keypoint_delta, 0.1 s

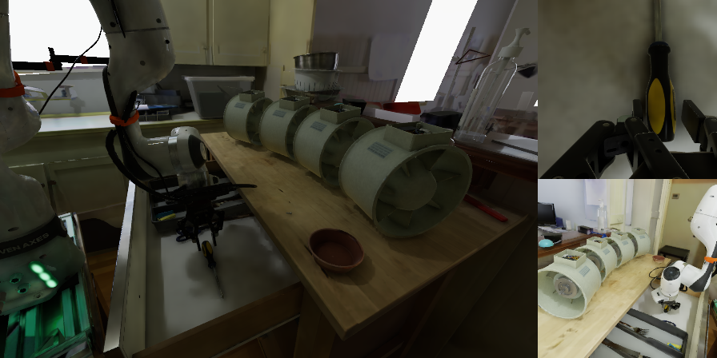R -170 479 496, 20 90 -39, -90 1 -44, 42. Camera 321, 1 45 89, 100 -3 0

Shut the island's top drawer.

R481465526469495473543493507
